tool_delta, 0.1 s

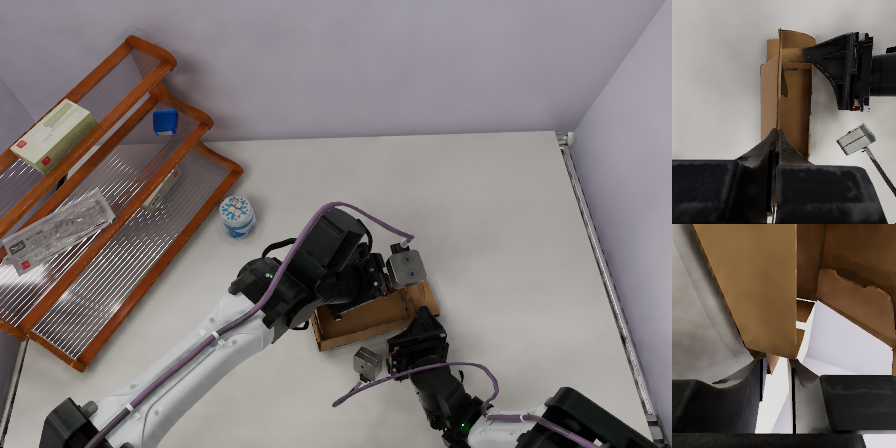R 162 871 264, -25 40 88, -5 -92 40, 24. L 52 739 270, 63 72 29, 27 14 -95, 1. Camera 918, 1 89 46, 100 -1 0

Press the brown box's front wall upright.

R499502502500500500499 L500500500500500500499
